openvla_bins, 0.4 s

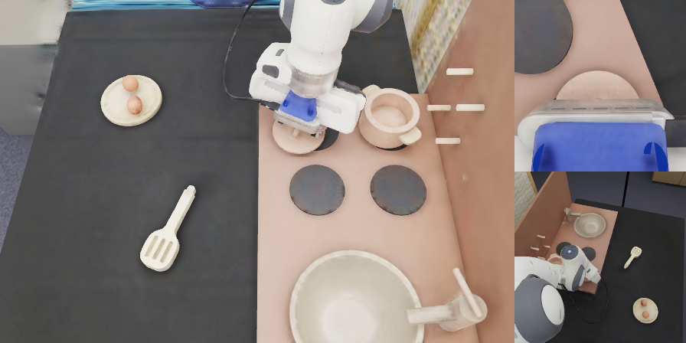R 78 -91 824, -8 61 79, -90 -38 20, 58. Camera 758, -2 -46 -89

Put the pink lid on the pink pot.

128 128 128 128 128 127 191
